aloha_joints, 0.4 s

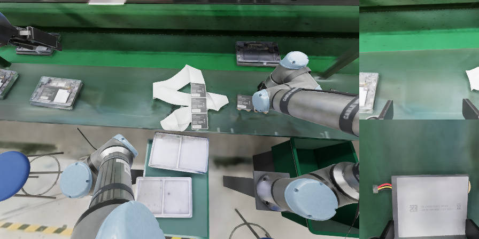R joints -70 -103 -129 -42 92 115, 435 -358 4, -7 0 -100, -99 8 7, 88. L joints -45 -53 -110 -87 70 43, 370 441 431, 48 0 -88, -2 -100 -1, 87. Camera 51 15 753, 33 6 -94, 7 -100 -4
[-0.779, -0.918, -1.913, -1.514, 1.225, 0.745, 1.00, -1.218, -1.798, -2.254, -0.726, 1.602, 2.004, 1.00]

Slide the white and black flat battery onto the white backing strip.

[-0.779, -0.918, -1.913, -1.514, 1.225, 0.745, 1.00, -1.184, -1.741, -2.333, -0.699, 1.611, 2.150, 1.00]
